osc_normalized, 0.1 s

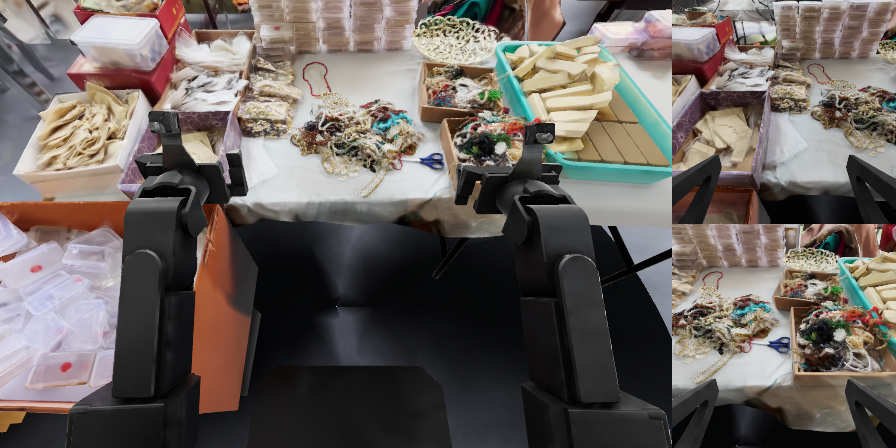R 550 -232 215, 91 0 -41, 1 -100 0, 99. L 556 242 243, 94 3 -35, 2 -100 -1, 99. Base. Camera 213 25 612, 50 1 -87, 0 -100 -1

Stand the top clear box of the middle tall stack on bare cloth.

[0.000, 0.000, 0.000, 0.004, 0.000, 0.000, -0.99, 0.000, 0.000, 0.000, 0.000, 0.000, 0.000, -0.97, 0.031, 0.000, -0.001]
